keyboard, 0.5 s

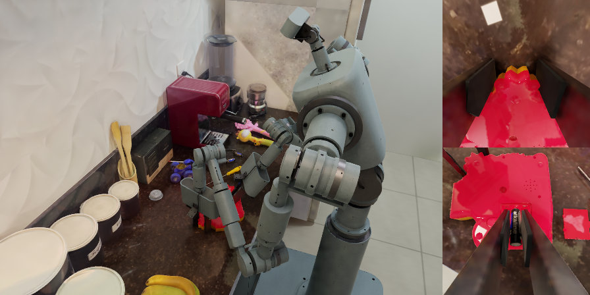R 46 886 958, -54 84 -5, -9 0 100, 13. L -70 932 866, 0 100 0, -78 0 63, 48. Camera 948, 0 56 83, 100 0 0

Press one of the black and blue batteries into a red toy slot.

R> a4 f15 w1 q2 x13 L> x45
